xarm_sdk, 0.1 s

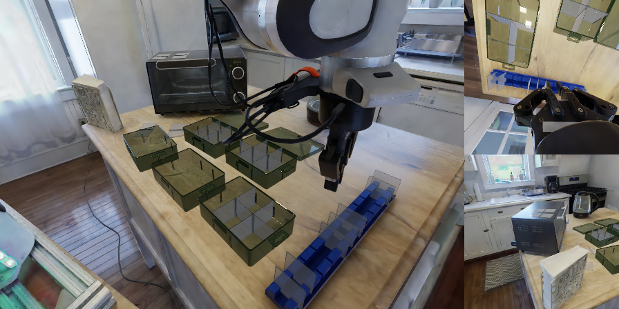R 392 -531 101, 1 -5 -100, 100 -9 1, 22. Camera 9 -560 384, 71 45 -54, 52 -85 -4
arm.set_servo_cartesian([392.2, -531.0, 101.1, 179.4, 2.6, 84.6])
arm.set_gripper_position(209)

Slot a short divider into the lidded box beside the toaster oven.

arm.set_servo_cartesian([383.2, -551.0, 97.1, 179.8, 0.5, 78.5])
arm.set_gripper_position(212)
